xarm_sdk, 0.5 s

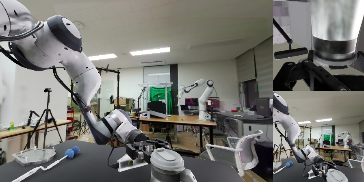R 417 -248 229, -64 -77 4, 77 -64 0, 78. Camera 83 -318 386, 91 41 9, 41 -91 1
arm.set_servo_cartesian([417.4, -248.5, 228.7, -2.4, 87.6, -132.0])
arm.set_gripper_position(751)

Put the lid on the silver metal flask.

arm.set_servo_cartesian([415.3, -247.2, 222.4, 0.7, 88.6, -129.4])
arm.set_gripper_position(850)
